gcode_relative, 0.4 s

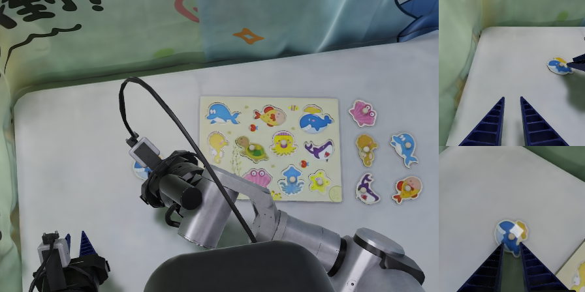R 370 80 48, 47 40 -79, 64 -77 -1, 25. L 249 235 110, 81 3 -59, 4 -100 0, 26. Camera 123 -13 1134, 24 -4 -97, -15 -99 0

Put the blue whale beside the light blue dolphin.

T1 G91 G1 X0.8 Y2.8 Z-2.7 A0.1 B-0.2 C0.1 S26.2
T2 G91 G1 X0.0 Y0.0 Z0.0 A0.0 B0.0 C0.0 S26.2
